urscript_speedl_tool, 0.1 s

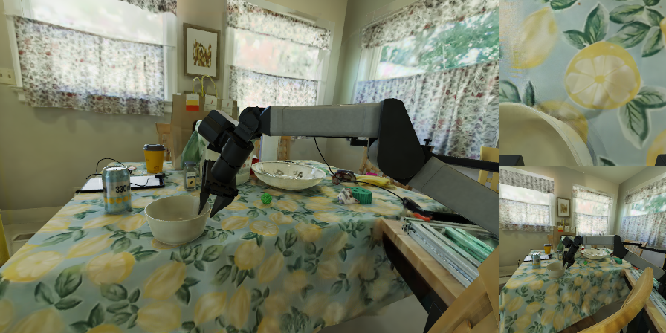R -90 227 475, -44 83 34, 89 34 31, 28. Camera 276, 1 22 98, 100 -7 0

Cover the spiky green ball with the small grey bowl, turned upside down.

speedl(in_tool([-0.001, 0.005, 0.004, 0.00, 0.00, 0.00]), a=5)
rq_move(255)
